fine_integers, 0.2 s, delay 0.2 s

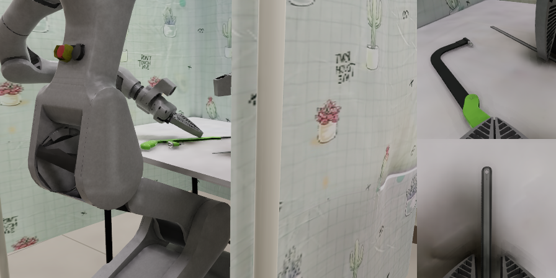R 396 -93 19, -1 1 -100, 58 81 0, 24. L 433 109 24, 29 -80 -52, -94 -34 -1, 0. Camera -610 -703 288, 79 58 -21, 59 -80 -1
39565,-9268,1898,-9577,-29825,-78,2385,43312,10867,2449,19139,-13523,10805,0

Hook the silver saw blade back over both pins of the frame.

39445,-9470,1468,-9521,-29845,-23,2320,43201,10941,2265,19192,-13487,10730,0
